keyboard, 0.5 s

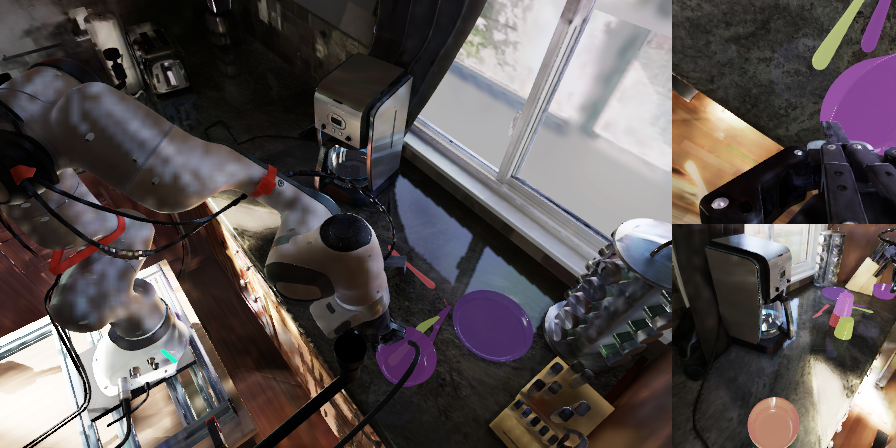R 80 769 347, 20 98 -4, 95 -20 -24, 2. Camera 915, 0 76 65, 100 0 0

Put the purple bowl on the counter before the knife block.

> d16 f34 s43 e9 x1
